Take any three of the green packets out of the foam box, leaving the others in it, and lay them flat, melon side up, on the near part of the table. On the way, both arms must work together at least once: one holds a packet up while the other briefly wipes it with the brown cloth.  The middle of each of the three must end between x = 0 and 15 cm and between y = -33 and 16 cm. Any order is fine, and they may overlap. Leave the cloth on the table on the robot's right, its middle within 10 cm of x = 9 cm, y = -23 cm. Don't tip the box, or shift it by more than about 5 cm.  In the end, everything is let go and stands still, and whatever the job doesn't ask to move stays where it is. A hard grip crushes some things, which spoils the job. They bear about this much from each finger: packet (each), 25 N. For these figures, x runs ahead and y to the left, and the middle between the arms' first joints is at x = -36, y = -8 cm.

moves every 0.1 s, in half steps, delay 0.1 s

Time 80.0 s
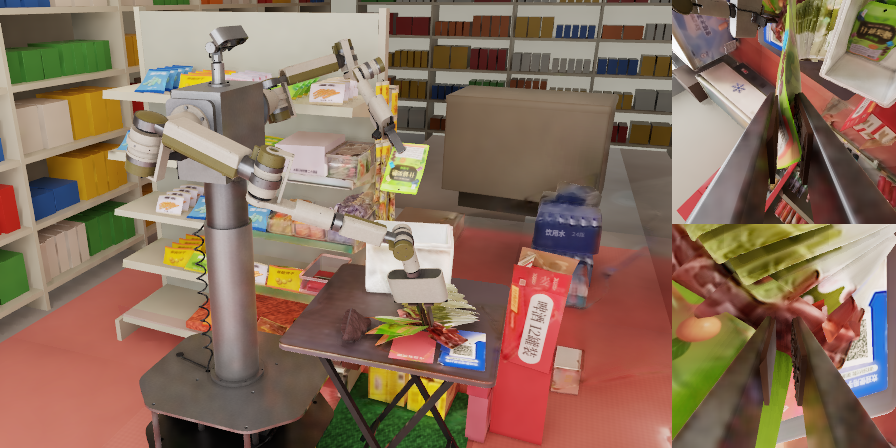C520 R567714633529594517590479462010 L553614722544569443507561579010

R491438482499500498516
R484440467499500498516
R482442462499500498528
R482442462500500500524
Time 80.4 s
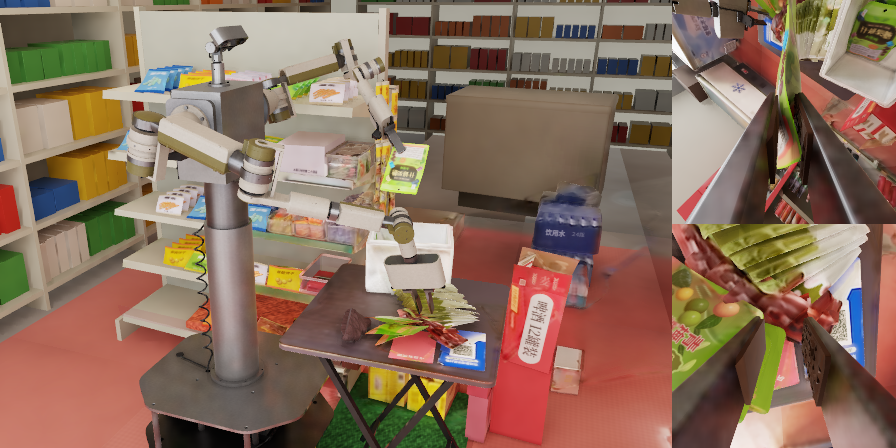C520 R564701629529594517590479462035 L553614722544569443507561579010

R490466478500500500505
R499490492
hold
hold
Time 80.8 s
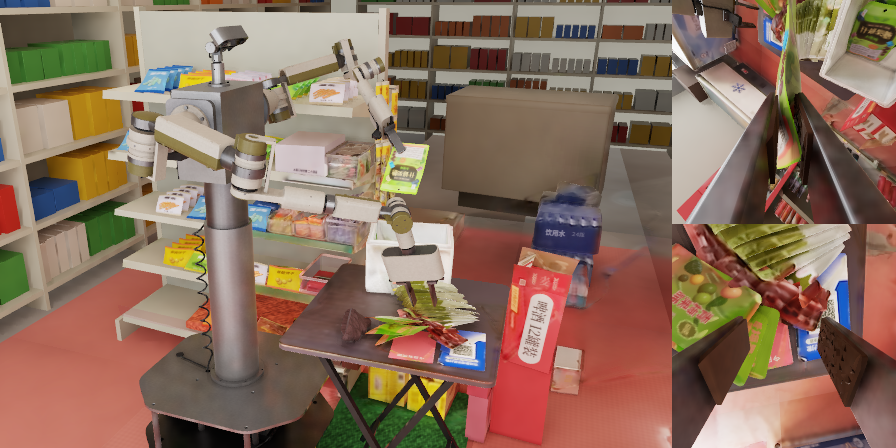C520 R562694625529594517590478463050 L553614722544569443507561579010

hold
hold
R505508507500500500460
R510516516500500500460
R509520520500500500478
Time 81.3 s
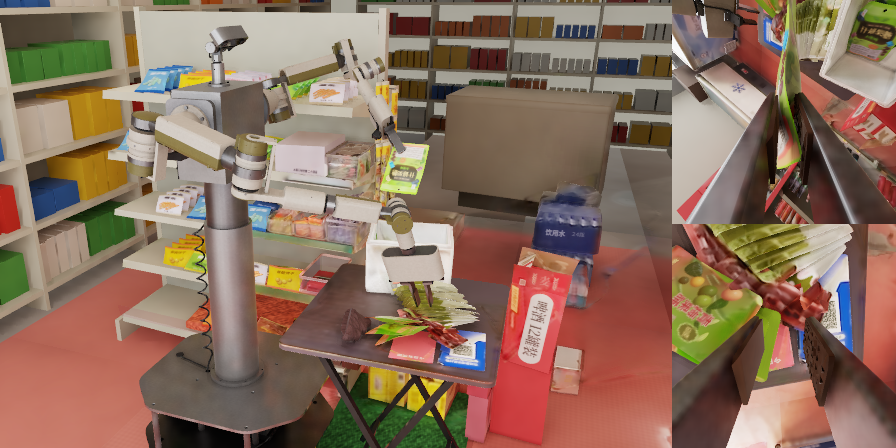C520 R563696627529594517590479463015 L553614722544569443507561579010

R509520518500500500492
R509520518
R509520520
R509520520
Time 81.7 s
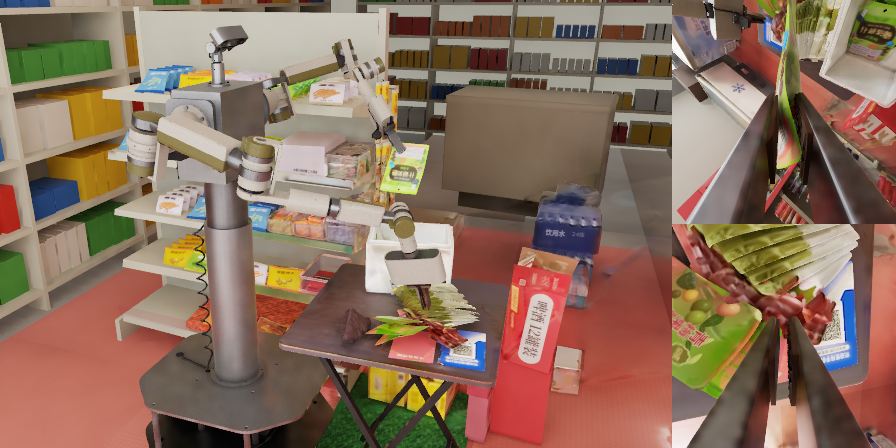C520 R565700630529594517590479462005 L553614722544569443507561579010

R505514515
R505516513
R507522513
R505524515
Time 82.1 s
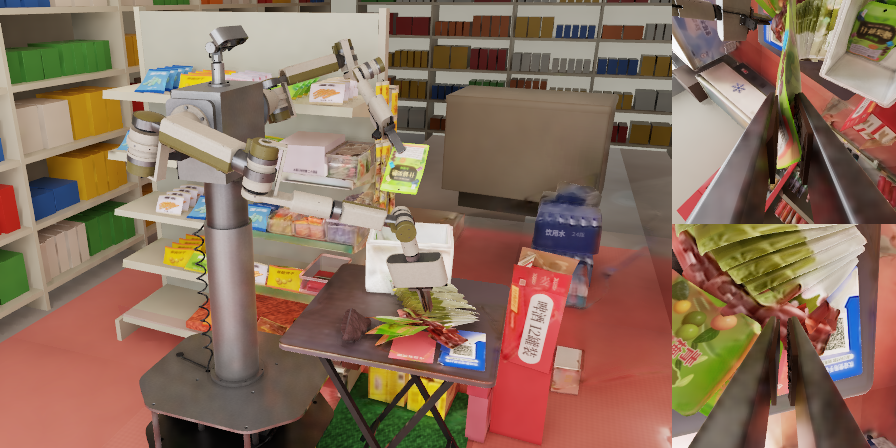C520 R566703633529594517590479462004 L553614722544569443507561579010

R505524515
R502516512
R500518506
R501522502
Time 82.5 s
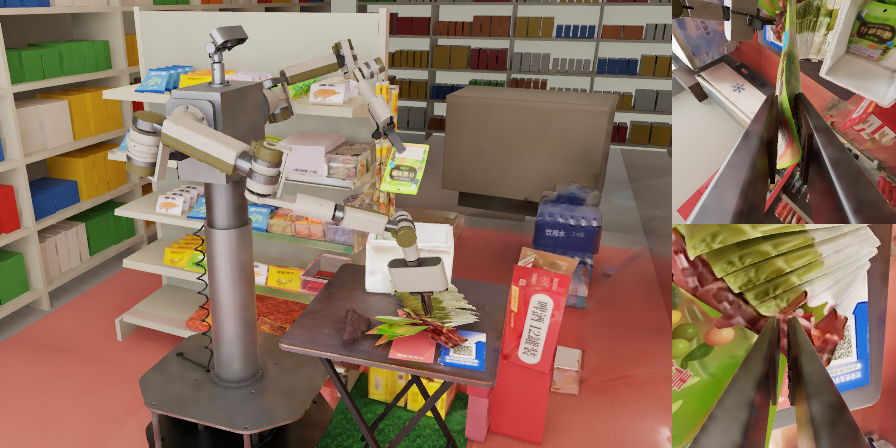C520 R567708636529594517590479463004 L553614722544569443507561579010

R499522503
R500518500
R500516500
R498512501
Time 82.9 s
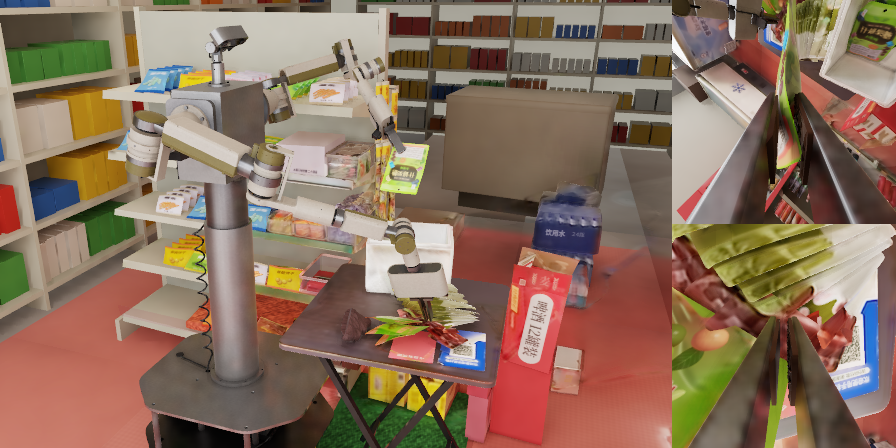C520 R568712636529594517590479463004 L553614722544569443507561579010

R498504494
R496502489
R496502489
R496500489
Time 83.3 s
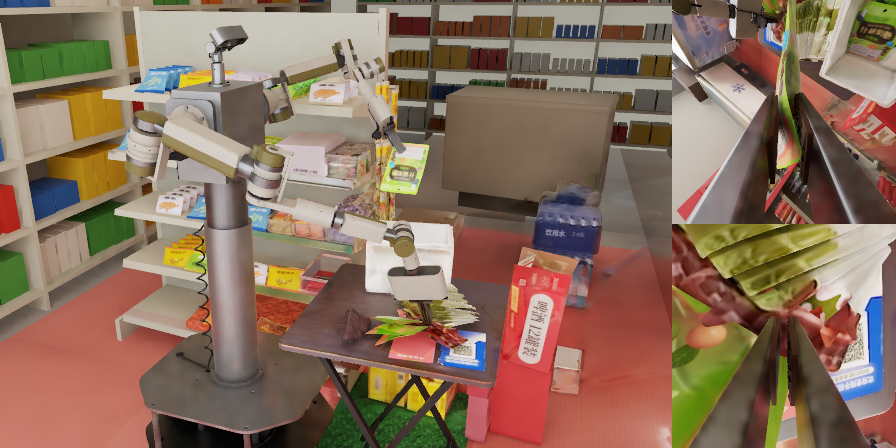C520 R567713634529594517590479462004 L553614722544569443507561579010

R497500491
R497500491
R499500490
R499500492
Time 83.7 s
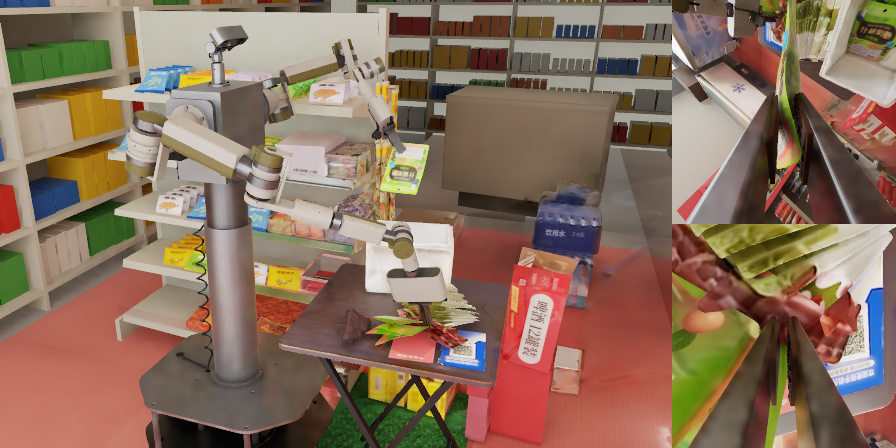C520 R566713632529594517590479462004 L553614722544569443507561579010

R497500492
R497500492
R499500496
R499500496
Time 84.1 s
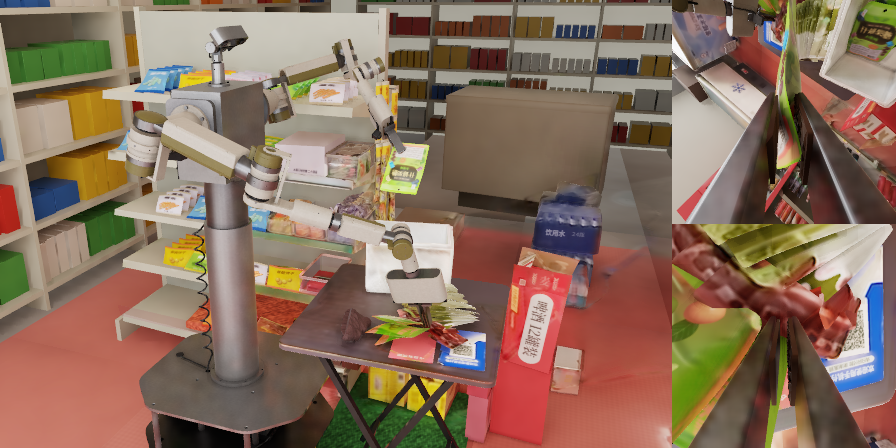C520 R566713630529594517590479462004 L553614722544569443507561579010

R498500494
R500500494
R499502496
R499502496
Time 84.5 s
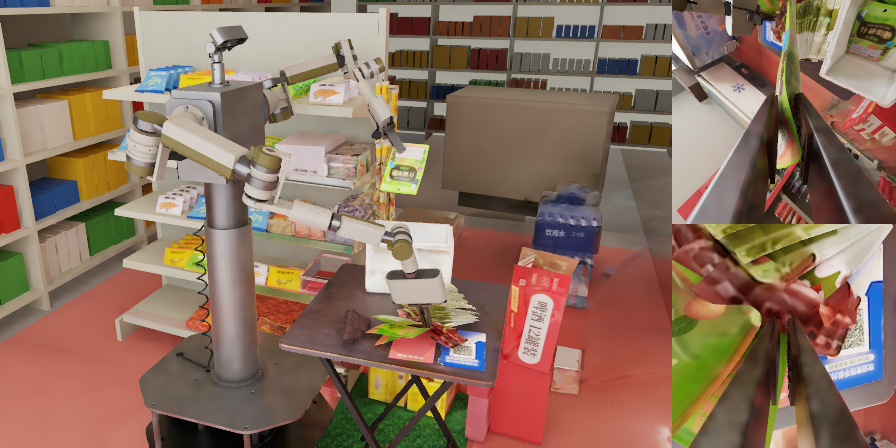C520 R566713630529594517590479462004 L553614722544569443507561579010

R499500496
R499500496
R498500494
R498500494
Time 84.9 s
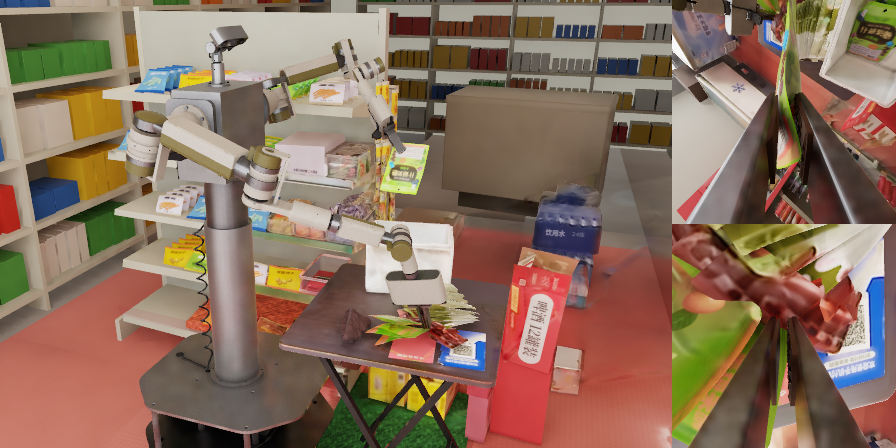C520 R565714629529594517590479462004 L553614722544569443507561579010

R498500494
R499500496
hold
hold
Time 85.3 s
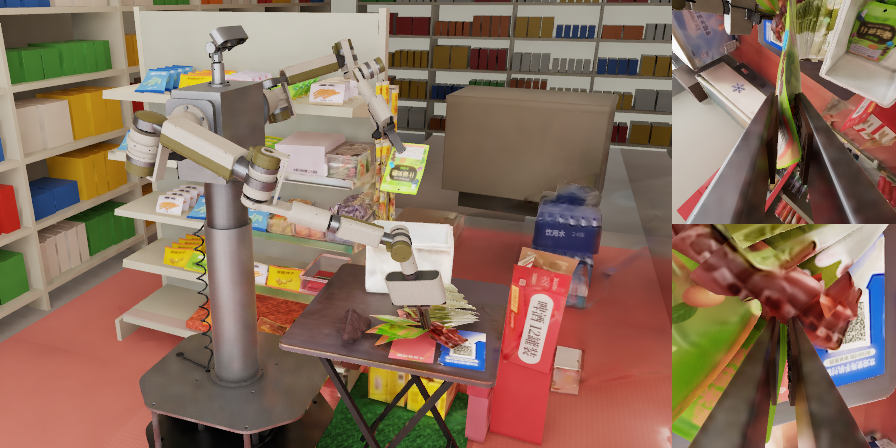C520 R565714628529594517590479462004 L553614722544569443507561579010

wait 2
R499502498
R501502496
R501504496
R501504496
R501502496
R501502497
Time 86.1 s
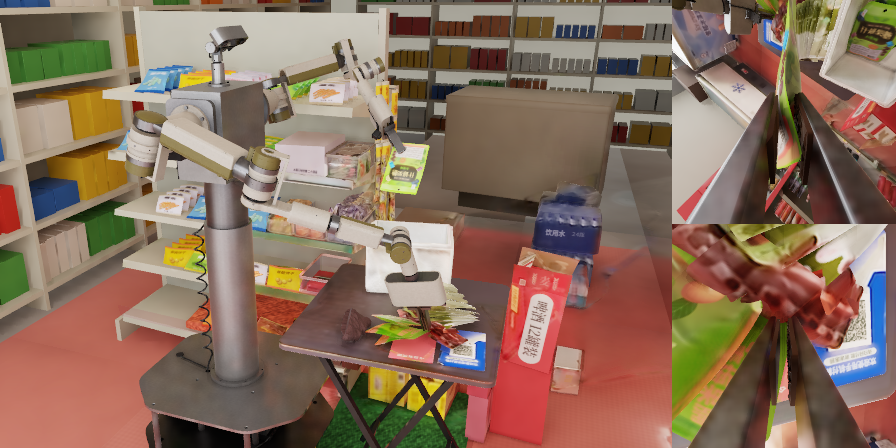C520 R565714627529594517590479463004 L553614722544569443507561579010

R501504497
R499504496
R499502496500502500500
R501502496
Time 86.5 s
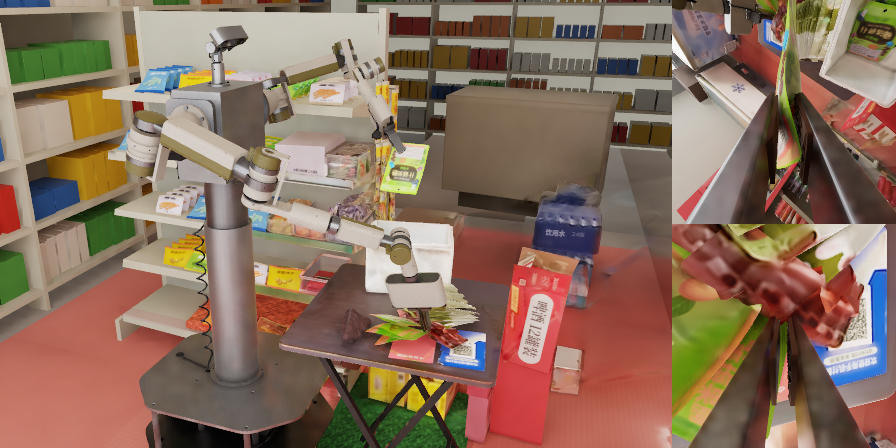C520 R565715626529594517590479462004 L553614722544569443507561579010

R501504496
R501504497
hold
R499502498
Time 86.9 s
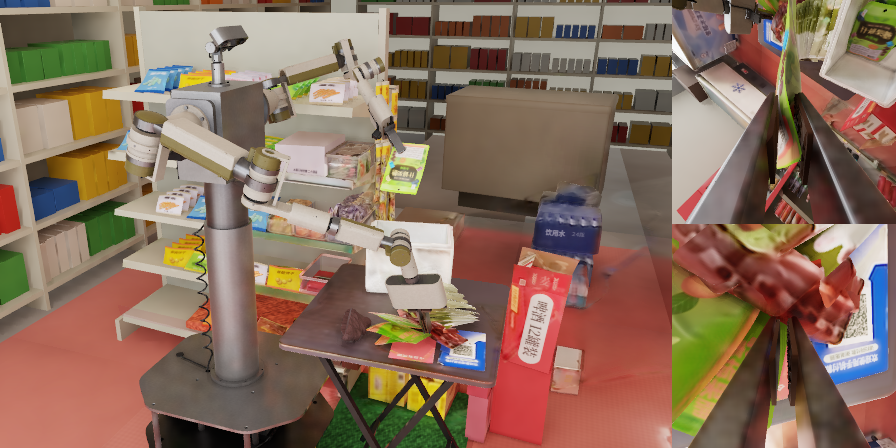C520 R565715626529594517590479462004 L553614722544569443507561579010

R499504498
R501504497
R501504496
R501504496
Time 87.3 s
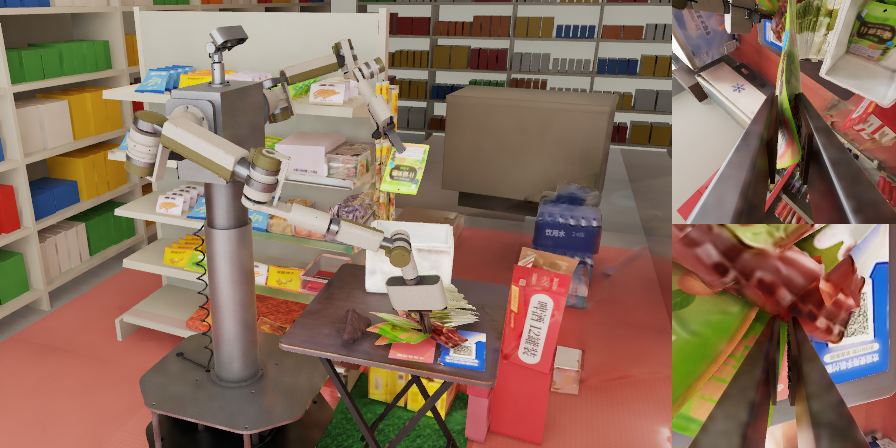C520 R566716625529594517590479462004 L553614722544569443507561579010

R501504497
R501504497
R499504498
R499504496
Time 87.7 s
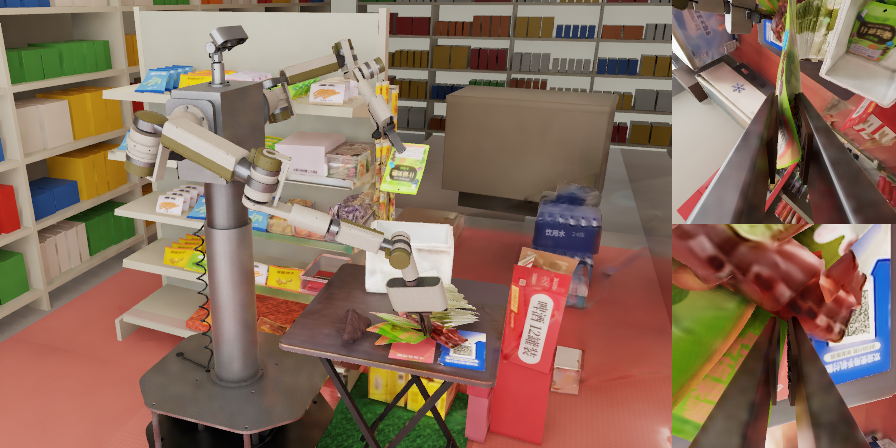C520 R566717624529594517590479462004 L553614722544569443507561579010

R501504496
R501504497
R500500500
R500500500
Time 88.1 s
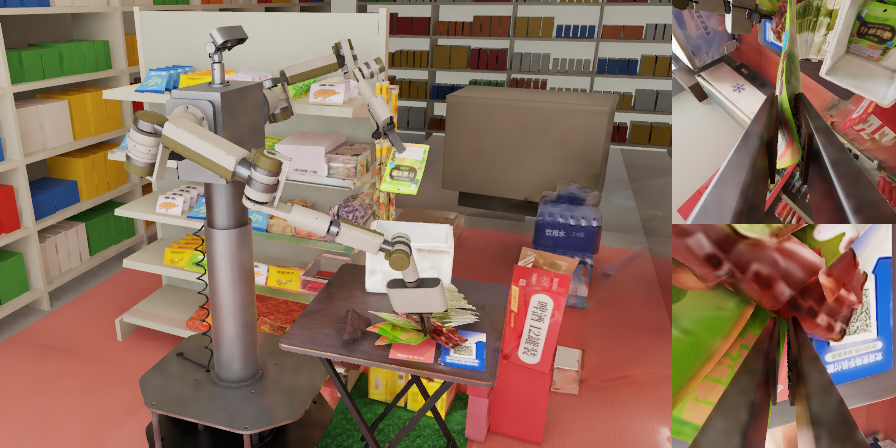C520 R566717624529594517590479462004 L553614722544569443507561579010

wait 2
R499502498
R499502496
R499502496
R497504497
R496502495
R498502494
R498502494
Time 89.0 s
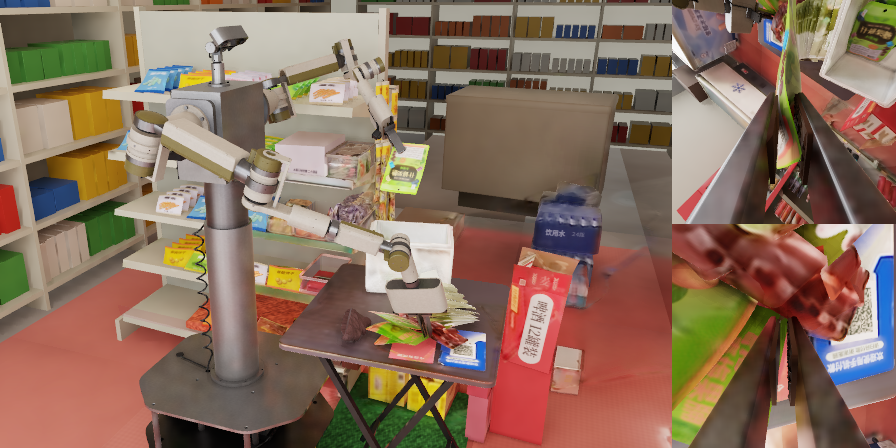C520 R565717624530594517590479462004 L553614722544569443507561579010

hold
R499504498
R499504498
R499504496
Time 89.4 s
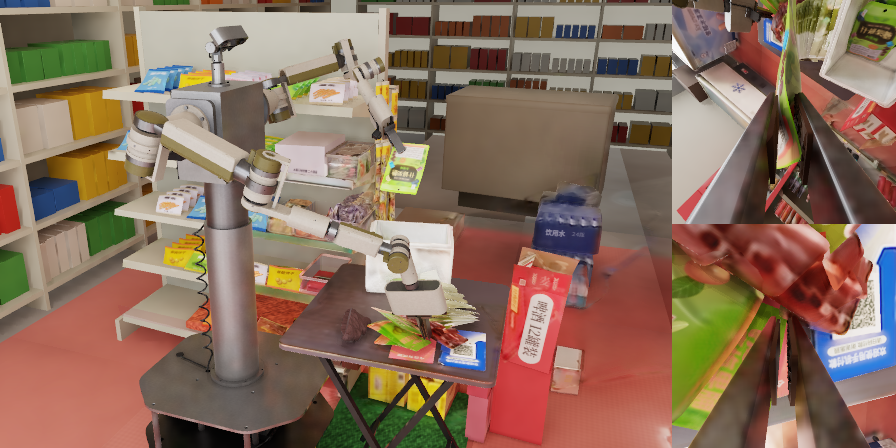C520 R565718622529594517590479462004 L553614722544569443507561579010

R501504497
R501504496
R499504498
R499504498
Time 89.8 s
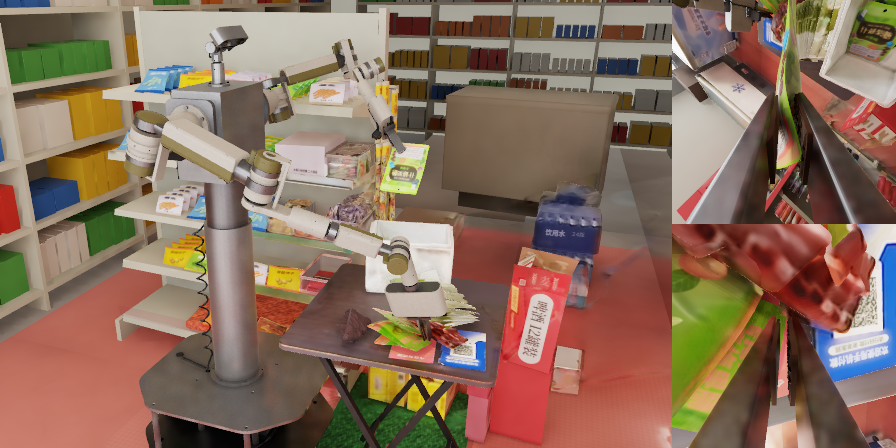C520 R565719622529594517590479462004 L553614722544569443507561579010

R499504498
R499504498
R499504498
R499504498
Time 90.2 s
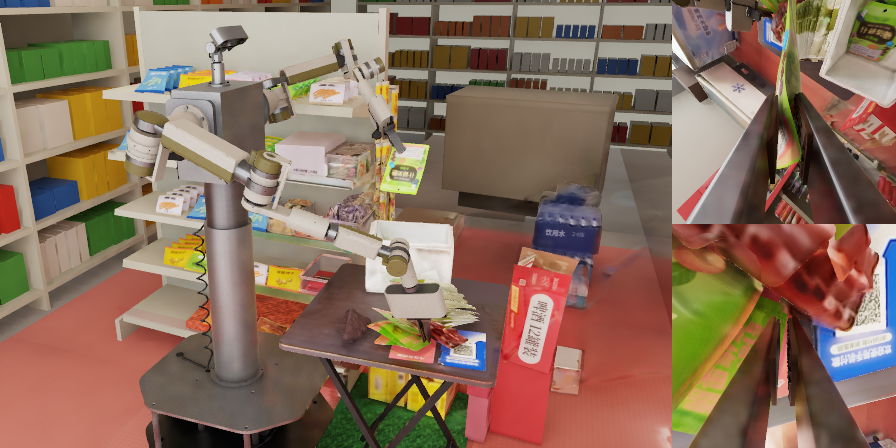C520 R565720621529594517590479462004 L553614722544569443507561579010

R501504497
R502506499
R500506500
R500504500
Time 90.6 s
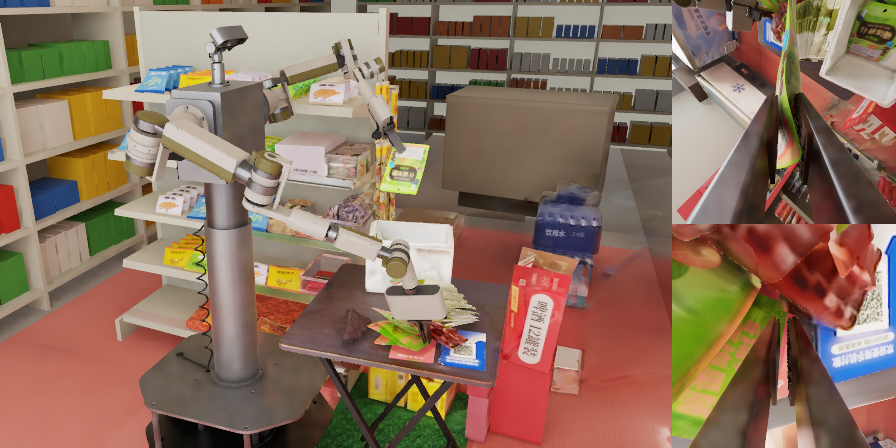C520 R565721621529594517590479462004 L553614722544569443507561579010

R501504497
R501504497
R500504500
R500504500
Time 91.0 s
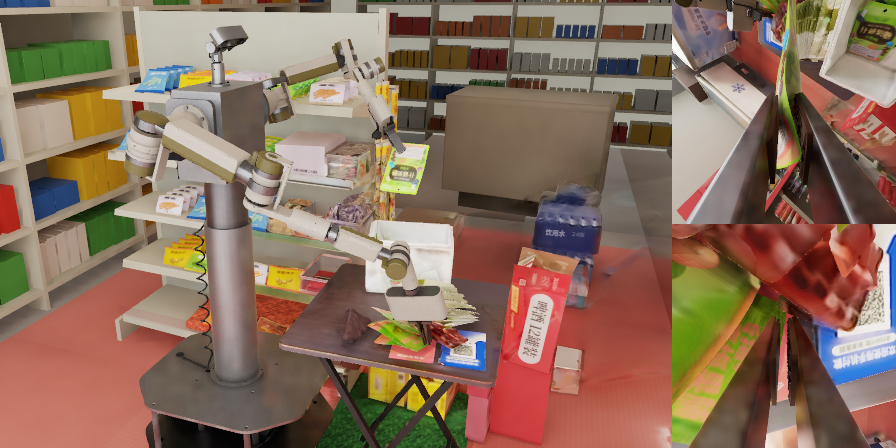C520 R565721621530594517590479462004 L553614722544569443507561579010

hold
hold
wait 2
R499498498500498500500
R499492498501496502500
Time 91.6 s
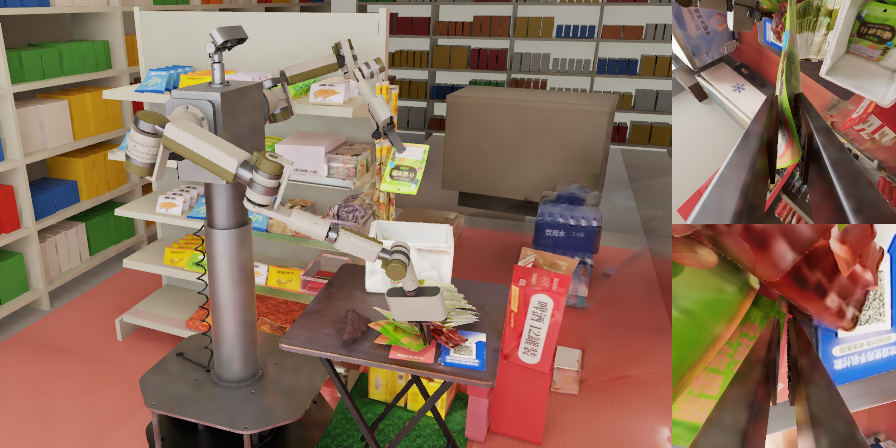C520 R565722621530594517590479462004 L553614722544569443507561579010

R500488500
R502484499
R501482497
R501478497
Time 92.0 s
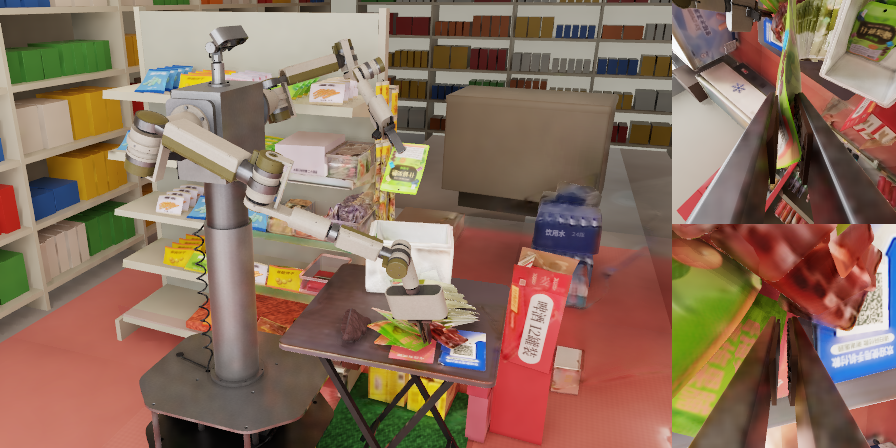C520 R565720621528594518591480463004 L553614722544569443507561579010

R499472498
R501468496
R501462497
R501458497
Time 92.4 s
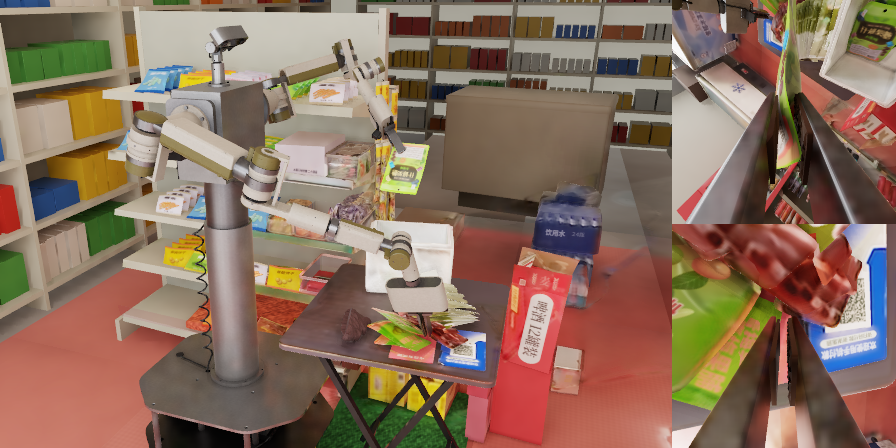C520 R565714620528594518591480463004 L553614722544569443507561579010

R499448496
R497438497
R493432498
R490430501
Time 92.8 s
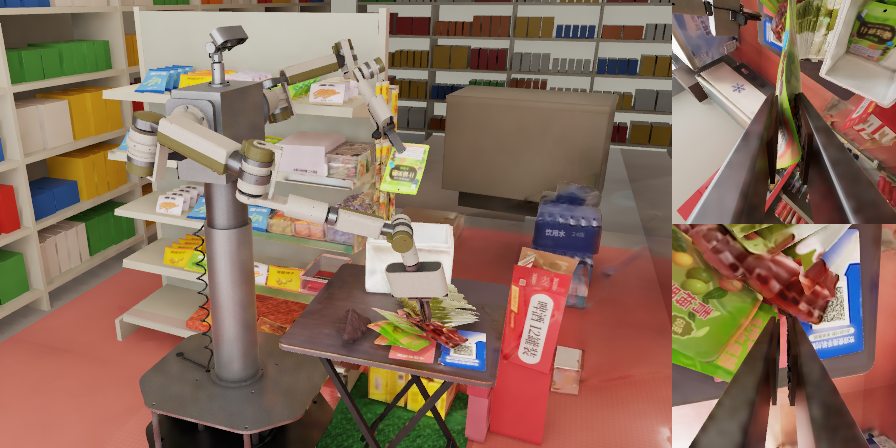C520 R564702621528594518591480463004 L553614722544569443507561579010

R494460500
R501488497
hold
hold
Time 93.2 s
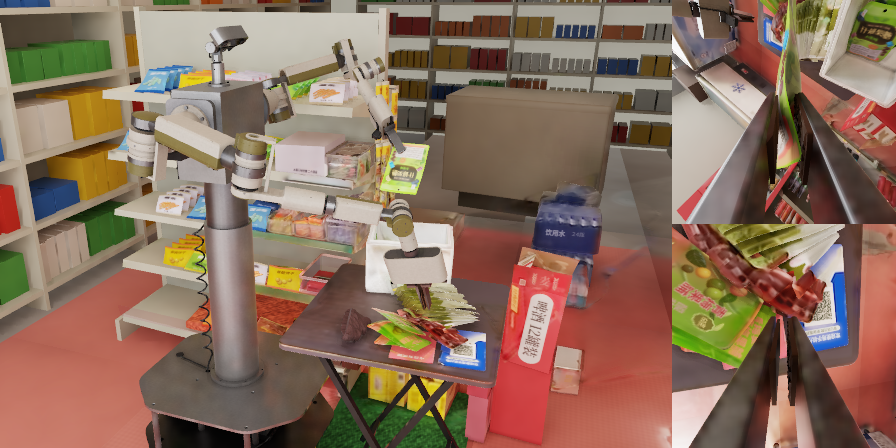C520 R563694620529594517591479463004 L553614722544569443507561579010

hold
R495488504501500497540 L500500500496494506500
R489478506501498496540 L500500500491488512500
R491474503500498494540 L500500500491486512500
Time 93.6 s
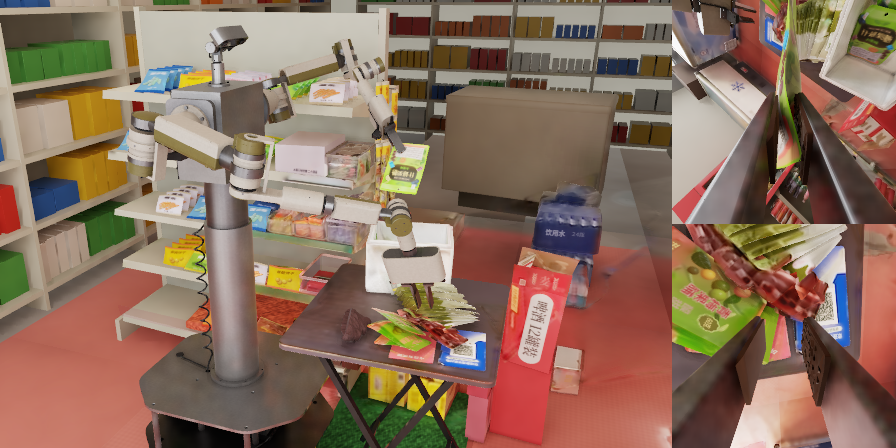C520 R562693621529594518591479463035 L553614722544569442503563578010

R491474503502500493540 L500500500491486512500
R489476504502498495523 L499500498491486512500
R490476501502498495500 L500500500491486512500
R491474503502498495500 L500500500491486512500
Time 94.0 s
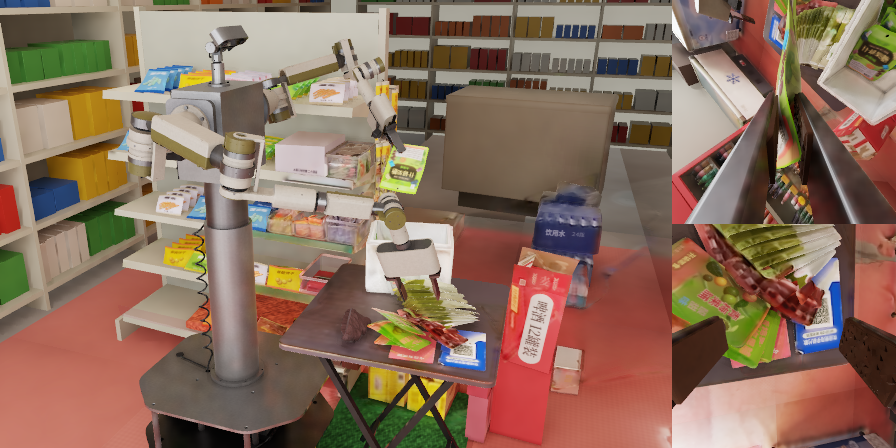C520 R559688622533592520590475464084 L553614722544569443488568573010

R491478503502498495500 L500500500491486510500
R492478503502500495500 L500500500489486512500
R490476501502500495500 L500500500488482515500
R489474504502498493500 L500500500489482517500
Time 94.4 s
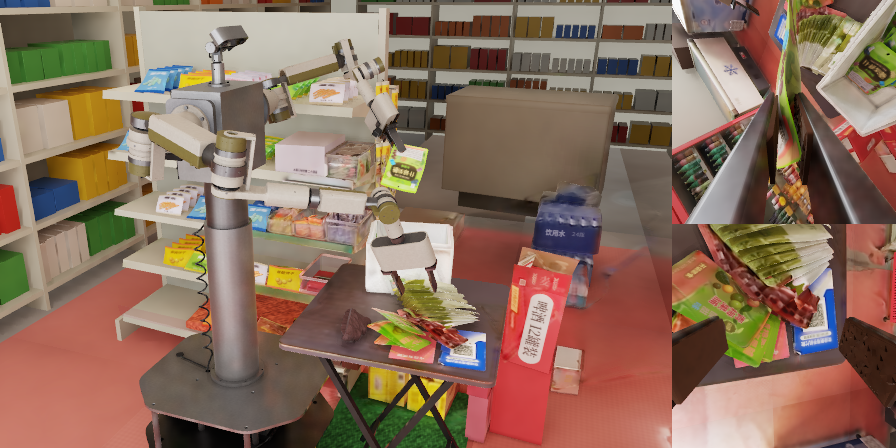C520 R557683624536591522589473465084 L553613721544569442473572565010

R489474504502498493500 L500500500489482517500
R489474506 L502500499488480515500
R491476503502498495500 L500500500488482515500
R491476505502498493500 L501500502488482515500
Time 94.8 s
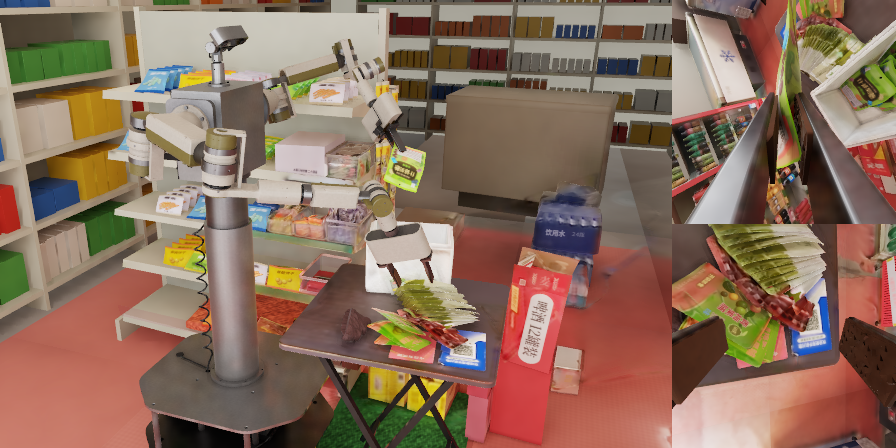C520 R555678625540589524589469465084 L553613721544569442455572553010

R490478501501498496500 L500500500490484514500
R492478503502498495500 L500500500493488511500
R494482502 L500500500493488509500
R492484503501500497500 L500500500493490509500
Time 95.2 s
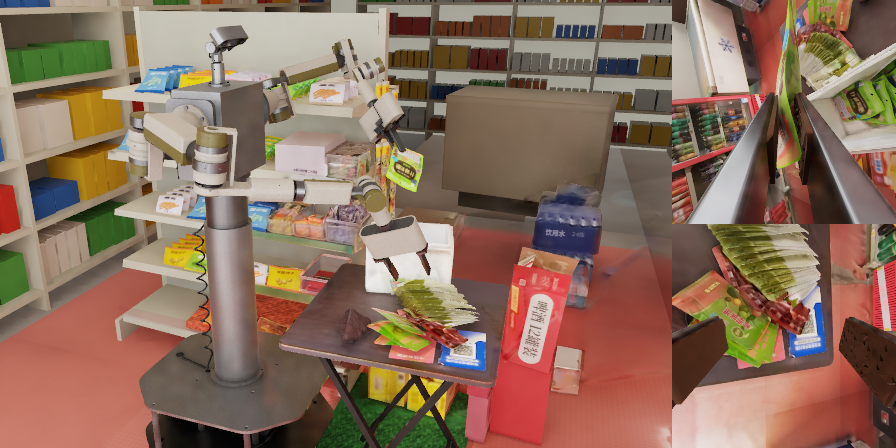C520 R553673626543587525588466466084 L553614722544569443441571540010

R495484504501498496500 L500500500496492506500
R494486502 L500500500496492506500
R494488502501500497500 L500500500496494506500
R496488501 L500500500496494506500
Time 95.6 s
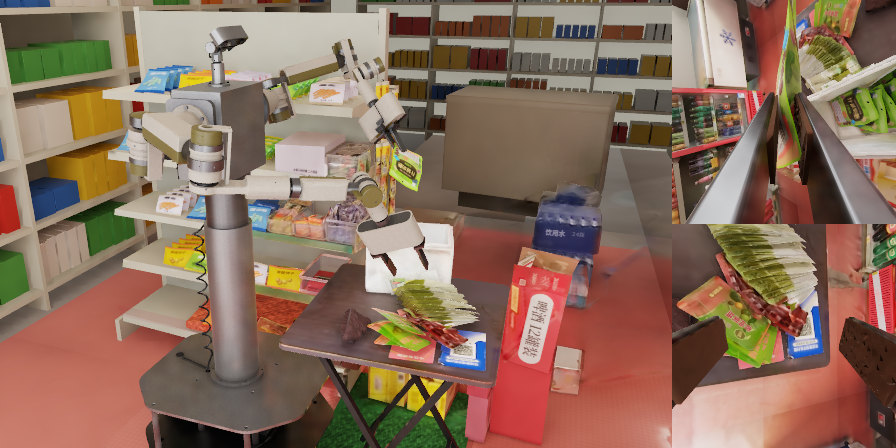C520 R552670627545585526587464467084 L553614722544569443437569535010

R496490499501500497500 L500500500496494506500
R498490501 L500500500497496503500
R496492501 L500500500497496503500
R498492501501498497500 L500500500497496503500
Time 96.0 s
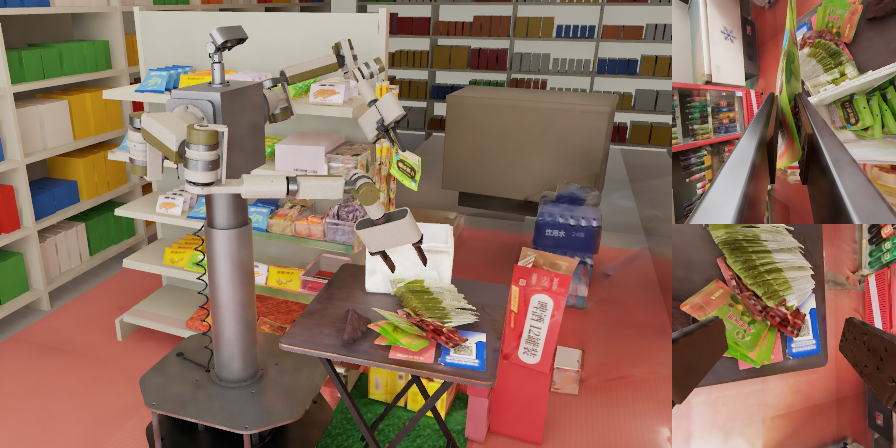C520 R551668627546585527587463467084 L553613721544569442433568530010

R498494501 L500500500499496503500
R497494499 L500500500499496503500
R498494501 L500500500497496503500
R498496501
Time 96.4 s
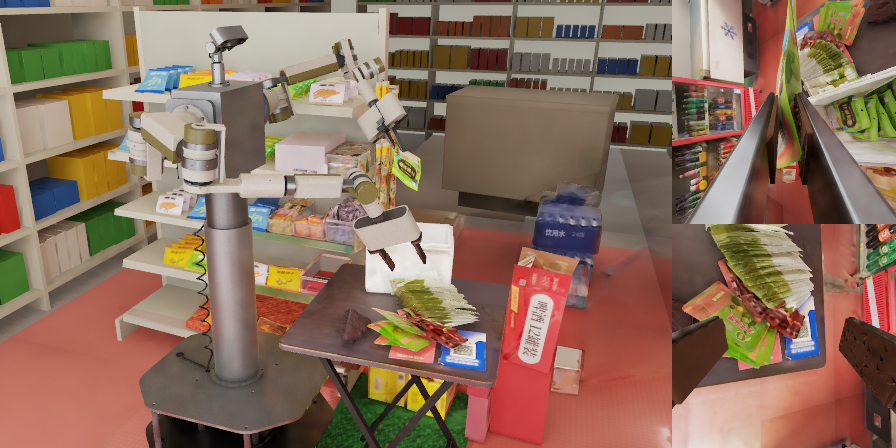C520 R551666627547584528587462467084 L553613722544569443430567527010

R498496501 L500500500499498503500
R499494503501500497500
R500494500 L502498499498498501500
R497496499 L500500500499496503500
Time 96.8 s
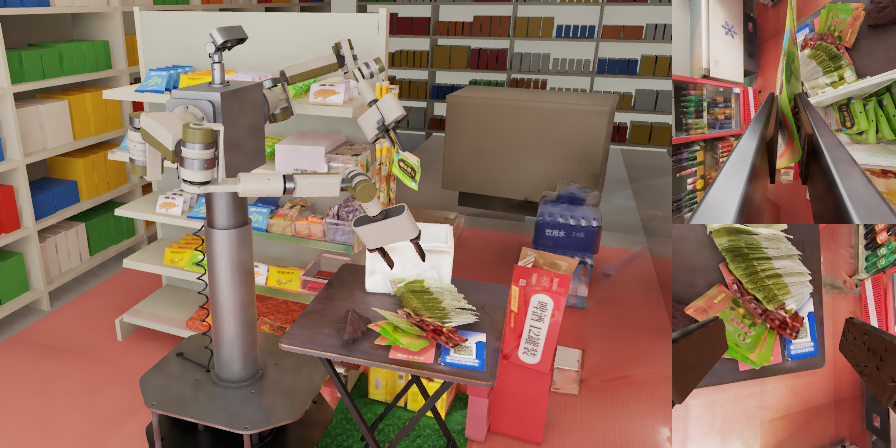C520 R550665628548583528586462467084 L553613721544569442429566525010

R498496501
R500496500 L502498499497498503500
R498496501
R498496501501500497500 L501500502499496503500
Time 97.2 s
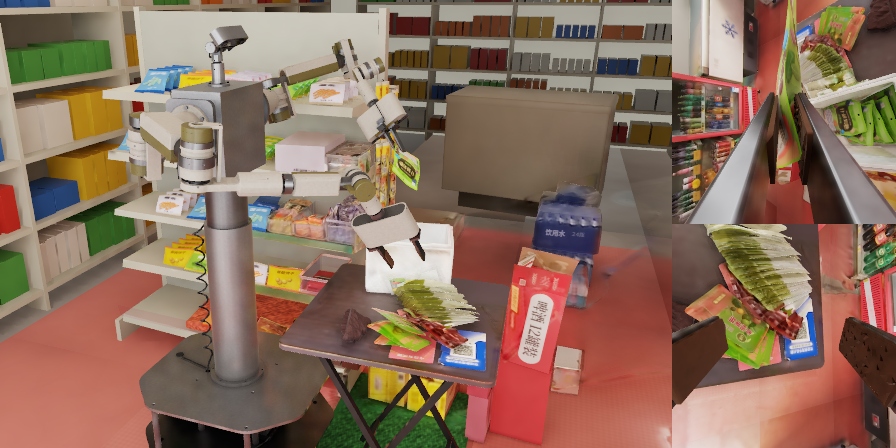C520 R550664628548583528586462467084 L552613721543569442428565523010

R498496501 L500500500499494503500
R498496501
hold
hold
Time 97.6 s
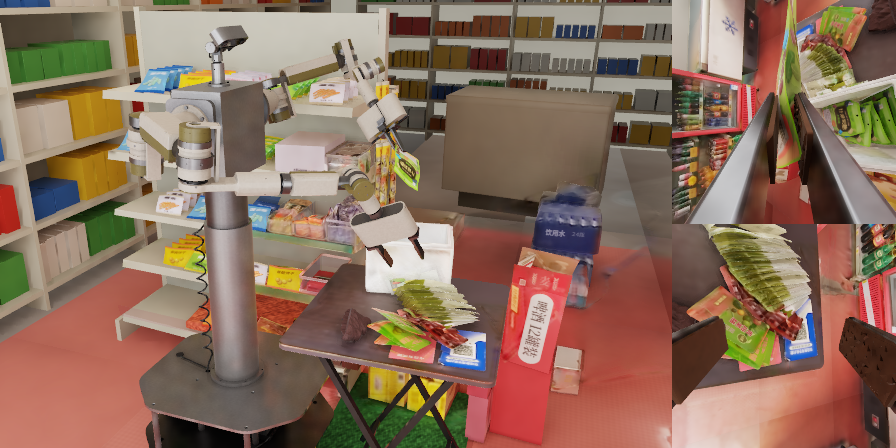C520 R549664628549583529586461467084 L553614722544569443426564521010

hold
hold
R503494508499500498500
R511474532500500494500
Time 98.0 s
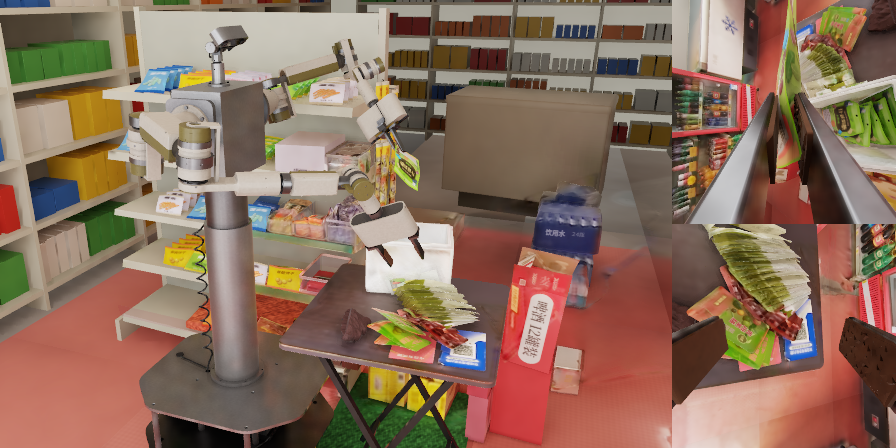C520 R550663628549582529586461467084 L553614722544569443426564521010

R518446564502500487500
R518420593502498480500
R513402616502496476500
R506388636505494473500
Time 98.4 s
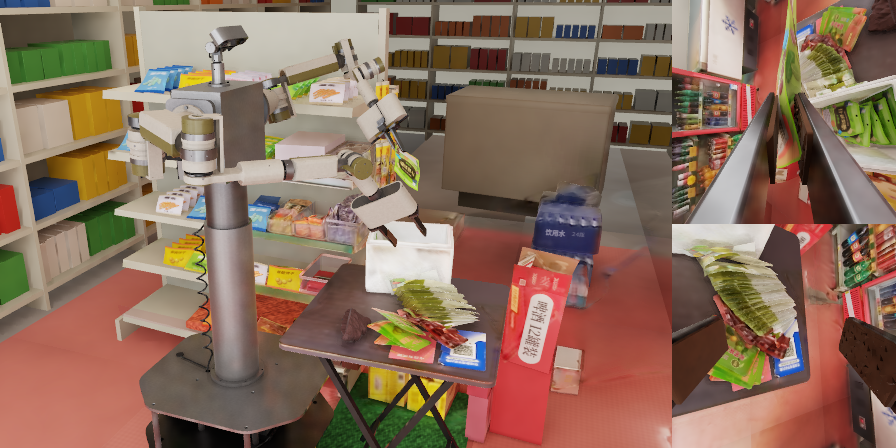C520 R553650644558576530581452466084 L553614722544569443426564521010

R491382649508490469500
R476382653511488471500
R460392646512486473500
R450406634511484477500
